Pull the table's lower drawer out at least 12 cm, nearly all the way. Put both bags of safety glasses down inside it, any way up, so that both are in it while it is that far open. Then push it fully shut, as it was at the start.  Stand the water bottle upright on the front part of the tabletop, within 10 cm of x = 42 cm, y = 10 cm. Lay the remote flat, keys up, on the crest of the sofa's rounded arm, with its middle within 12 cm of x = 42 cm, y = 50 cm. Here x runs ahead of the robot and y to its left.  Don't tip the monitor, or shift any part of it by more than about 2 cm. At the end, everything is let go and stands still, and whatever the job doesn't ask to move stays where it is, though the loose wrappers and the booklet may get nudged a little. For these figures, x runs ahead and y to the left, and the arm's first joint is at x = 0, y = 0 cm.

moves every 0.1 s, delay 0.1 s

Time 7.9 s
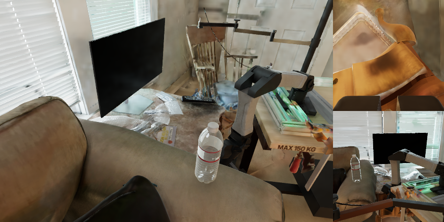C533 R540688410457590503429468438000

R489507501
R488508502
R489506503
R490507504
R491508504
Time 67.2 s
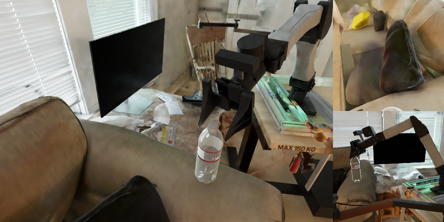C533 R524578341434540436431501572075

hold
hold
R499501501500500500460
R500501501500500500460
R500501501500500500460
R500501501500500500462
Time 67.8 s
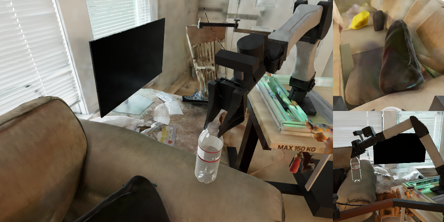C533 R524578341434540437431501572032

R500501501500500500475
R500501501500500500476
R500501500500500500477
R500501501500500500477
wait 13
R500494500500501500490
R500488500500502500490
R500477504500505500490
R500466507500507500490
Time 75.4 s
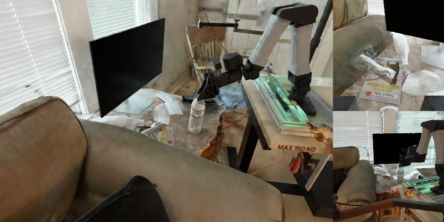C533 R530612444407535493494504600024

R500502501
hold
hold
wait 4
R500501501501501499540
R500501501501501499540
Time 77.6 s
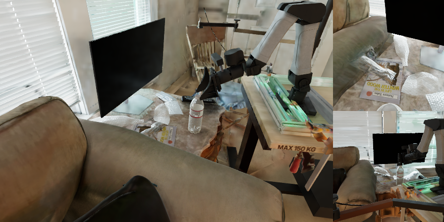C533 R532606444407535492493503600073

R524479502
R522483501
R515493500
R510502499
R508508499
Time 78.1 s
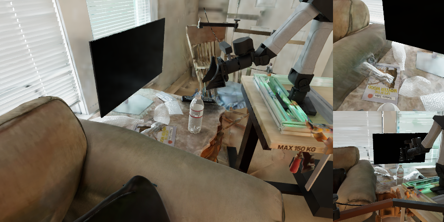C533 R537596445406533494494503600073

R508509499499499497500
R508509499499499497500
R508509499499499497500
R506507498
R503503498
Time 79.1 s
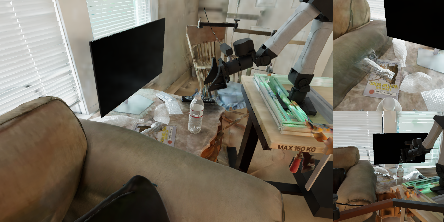C533 R539598445407536493494503600073

R502500506500501499500
R504500512500501498500
R508499525501502496500
R510498534501501495500
R506494529
R502490529502499499500
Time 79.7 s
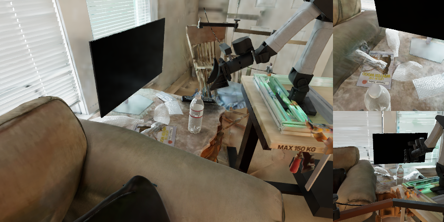C533 R545601454410544497499505600073

R501488531502498499500
R501486539502499499500
R494482529503498502500
R494486528504498502500
R497493530503498499500
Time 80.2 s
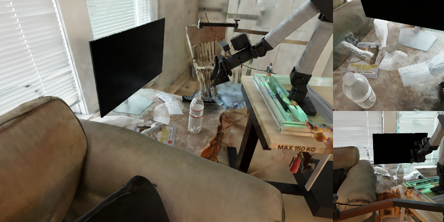C533 R550603467414551498502506600073

R501500540503499497500
R497500530503498498500
R497506528503498497500
R499511530503498496500
R502516538503500495500
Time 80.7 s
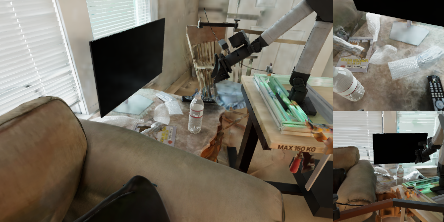C533 R553604477417555499503506600073

R499511530503499497500
R498512528503499497500
R498515530503499497500
R502522536502500495500
R500517528502500496500
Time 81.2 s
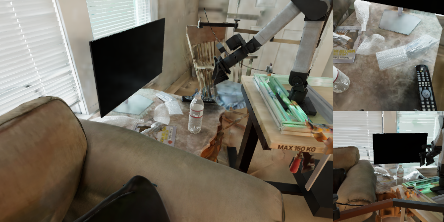C533 R558613489421562502506505600073

R500517529503499496500
R499518532503499496500
R502524539503500495500
R501519530503500496500
R501518527503499496500
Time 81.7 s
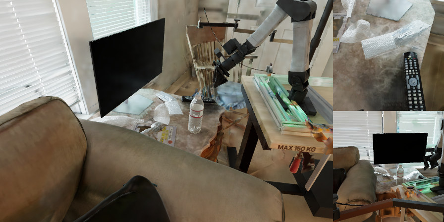C533 R562622499427568503509505599073

R499516527503499496500
R500517529502500496500
R500516527502500497500
R499514523503500497500
R498512520503500498500
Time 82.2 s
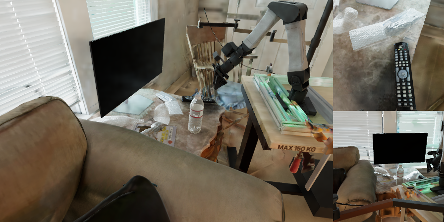C533 R564628507430572504510504599073

R497510517502500498500
R498509517502500497500
R498509517502500498500
R498509518502501498500
R498510517502501498500
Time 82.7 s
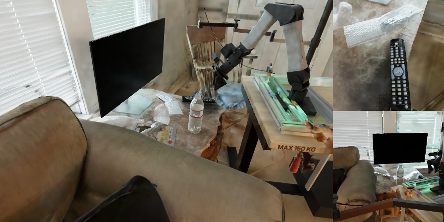C533 R565631509432573504509504599073

R497508515502501498500
R497507513
R497506512
R497505512
R497505511
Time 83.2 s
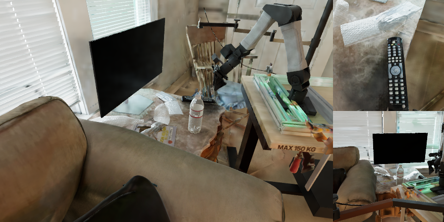C533 R566632511432574504510504599073

R497505511
R498504509
R499502506
R500501503
hold
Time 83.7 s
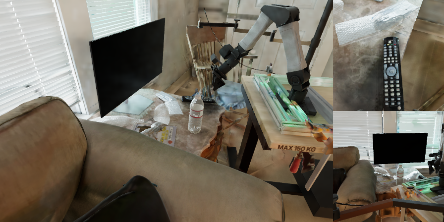C533 R565633514433574505511502599073

hold
hold
R494505500
R489508502500499500500
R478516503
R468520504500498501500
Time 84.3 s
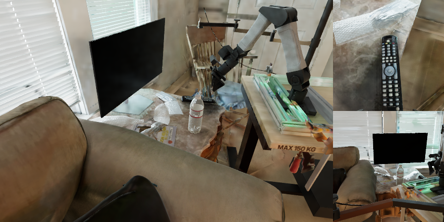C533 R565635515434575505511502599073

R469518500
R468520497499498500500
R469521498499498500500
R472519499
R478519497
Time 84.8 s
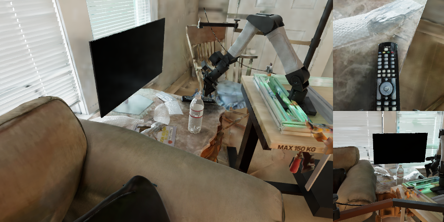C533 R553645518434575504507501600073

R482518496
R483516497
R486513495
R487510495
R488508495
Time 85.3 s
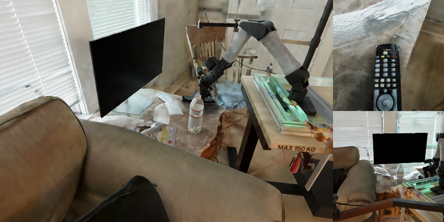C533 R548653518434575504507501600073

R489508495
R490508494
R490508493
R490507493
R490506494
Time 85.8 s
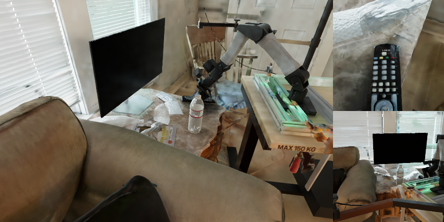C533 R547656519434575504507501600073

R491503494
R492501494
R493500494
R493500494
R493500494
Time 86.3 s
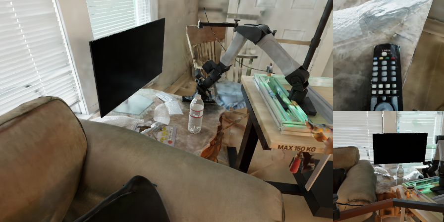C533 R546657519434575504508501600073

R495500494
R497500496
hold
hold
hold
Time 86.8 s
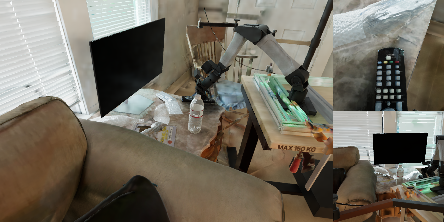C533 R544657517434575503507502600073

R500500500500500500460
R500500500500500500460
R500500500500500500460
R501500500500500500460
R501500500500500500460
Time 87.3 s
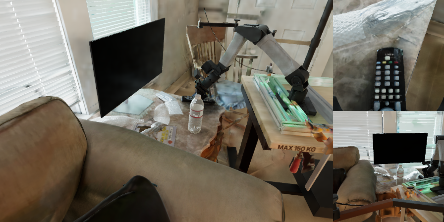C533 R544657517434575503507502600044

R501501500500500500460
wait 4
R501494500
R501488499
R500472499
R500456499
R497438497
R490424497504500505490
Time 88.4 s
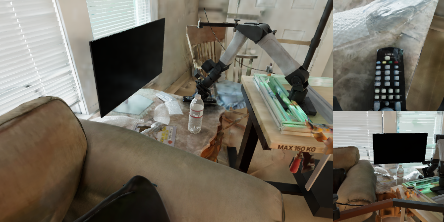C533 R546656515437577501508505600044

R486416489505501506490
R485416479504501505490
R488420471502501504490
R490422470501502504490
R491425469501503504490
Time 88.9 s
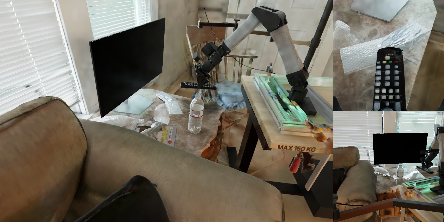C533 R541630510434575503507502600044

R491427466502504504490
R490433458502504504490
R489438451502504504490
R492451452501504504490
R496464455500505503490
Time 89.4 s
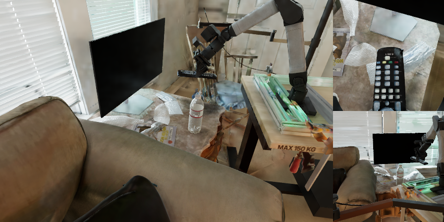C533 R535606495432573504507501600044

R500475459500506502490
R504483472500506501490
R504485471500505501490
R502484468501505502490
R500482461501504503490
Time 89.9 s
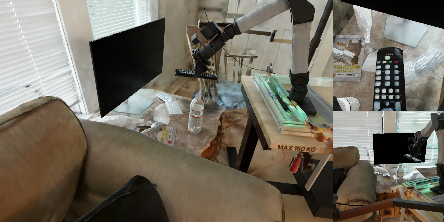C533 R531599478431573506510501600044

R500482469501503503490
R500482470500504504490
R500482469501504504490
R499482464501505504490
R500482470501503504490
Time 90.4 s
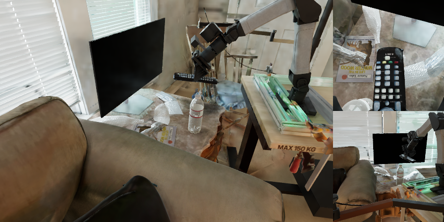C533 R529598463432573507510500599044

R500482471500504504490
R499482470501505505490
R498480466501505505490
R498480472501504505490
R497479472500504505490
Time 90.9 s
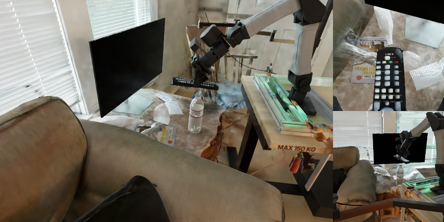C533 R527597447431572508510499599044

R495478471500505505490
R492477466501505505490
R491477472500504506490
R490481472500504506490
R491488471500505504490
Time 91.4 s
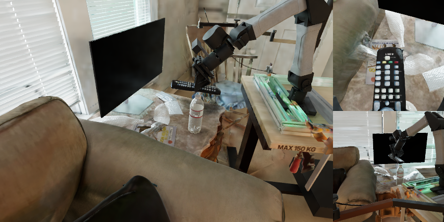C533 R526594433429570509511499599044

R490490466501505503490
R492489472500504503490
R492489472500504504490
R491489470500505504490
R490490465500505504490
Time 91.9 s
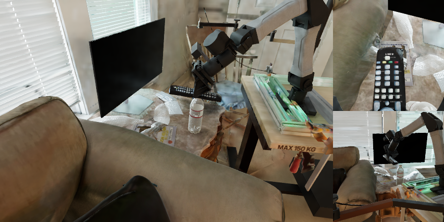C533 R523595420429569511513498599044

R493491471500503503490
R493492471499504504490
R492492470500504504490
R490493465500505504490
R494493471500503503490
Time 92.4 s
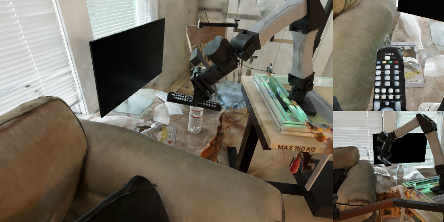C533 R521596406428568512514497599044

R494494470499504504490
R493494470499504504490
R490496465499505504490
R494495472499503503490
R495496470499503504490
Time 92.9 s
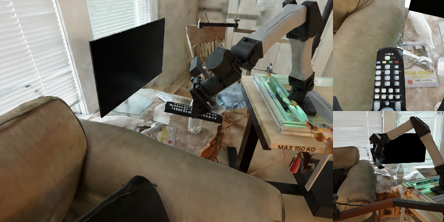C533 R519599391427567513515497599044

R494496469500504504490
R491498463500504504490
R495497471499503504490
R495497470499503504490
R494497469499504504490
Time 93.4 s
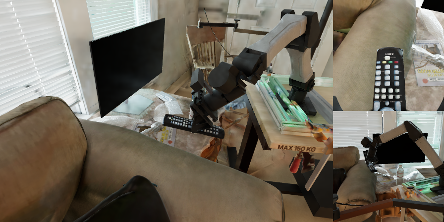C533 R518603377427567514516497599044

R490497463499504505490
R495497471499503504490
R496500471499503504490
R494503471500504503490
R492500477499504504490
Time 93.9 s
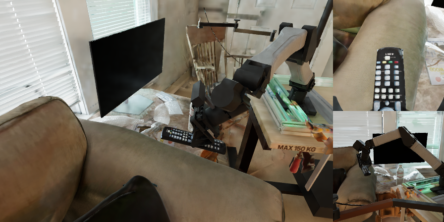C533 R516607364426566516517496598044

R495504481499503504490
R497505486499502503490
R495506489499502502490
R496509492
R497504495
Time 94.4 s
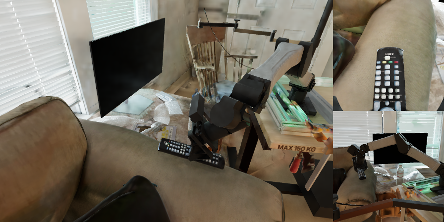C533 R515613357426565516519497598044

R498503496
R497501495
R497500495499501503490
R498499496
R498500496
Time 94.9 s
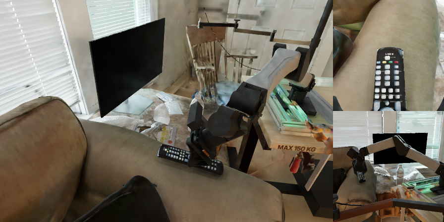C533 R514618356426565517520497598044

R498501497
R498503497
R499506497
R500507498
R501506499
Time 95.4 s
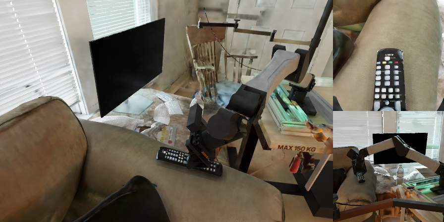C533 R514620355425564517520498598044

R502504499
R502504500
R503504500
R502504500
R502504500
R502504500
R502504500
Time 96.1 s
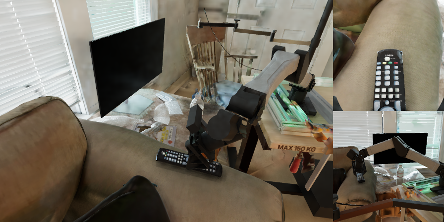C533 R513620355425564517520498598044

R502503500
R502502500
hold
hold
hold
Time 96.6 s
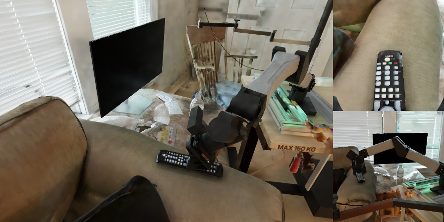C533 R514621355425564517520498598044

hold
R500501501500500499531
R500500501500500499531
R500500501500500499530
R500500501500500499509
hold
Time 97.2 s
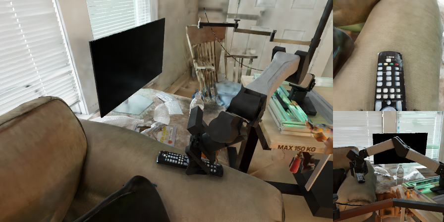C533 R514621355425564517520497598075

hold
R499498499
R498498499
R498490498498500502500
R498484497497500503500
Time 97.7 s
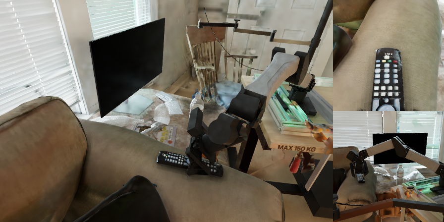C533 R515622355426565518520496598075

R499474496496500505500
R501466496496500506500
R504457497496500506500
R503445495495500508500
R506438494494500509500
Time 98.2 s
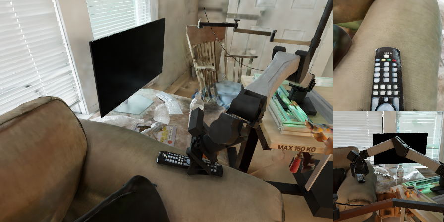C533 R515621355425564518520497598075

R510437496495500508500
R523439499497501505500
R534442502499501501500
R542443503500501499500
R542442502499501500500
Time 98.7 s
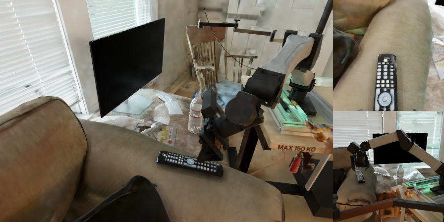C533 R523606355425564517519497598075

R534447502498501501500
R526453503498502502500
R514466504497502503500
R505473502497502504500
R502474502496502504500
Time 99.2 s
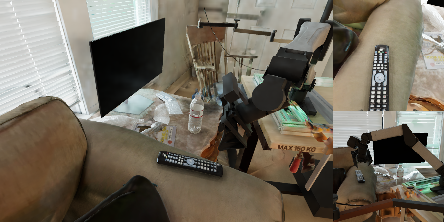C533 R534596355428566519519493598075

R501474502497501504500
R501473501496501505500
R500473500496501505500
R501475501497500504500
R501483501498500503500
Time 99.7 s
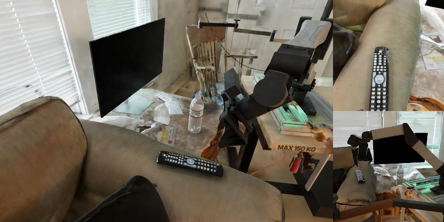C533 R534592355426565518520496598075

R501495500
R502504500
R502509500
R501508500
R500506500
